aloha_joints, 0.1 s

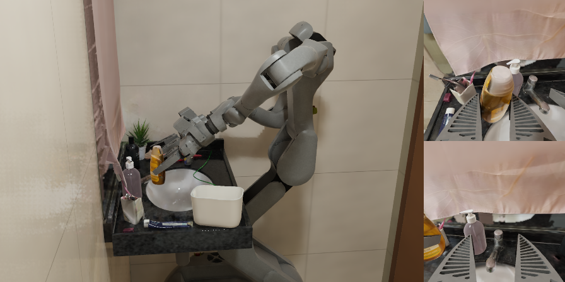R joints -92 -3 -31 -128 17 -50 -30, 574 28 159, 89 21 -40, 19 -98 -9, 90. L joints -29 64 154 -137 -101 -18 54, 567 199 158, 79 -6 -62, -8 -100 0, 61. Camera 534 1786 836, -10 -93 -34, -99 10 0
[-0.503, 1.110, 2.681, -2.386, -1.759, -0.309, 0.941, 0.51, -1.601, -0.055, -0.536, -2.240, 0.302, -0.871, -0.532, 0.75]

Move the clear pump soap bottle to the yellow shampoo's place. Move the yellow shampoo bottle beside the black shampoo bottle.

[-0.479, 1.089, 2.656, -2.384, -1.762, -0.310, 0.948, 0.18, -1.627, -0.058, -0.526, -2.269, 0.302, -0.867, -0.537, 0.77]
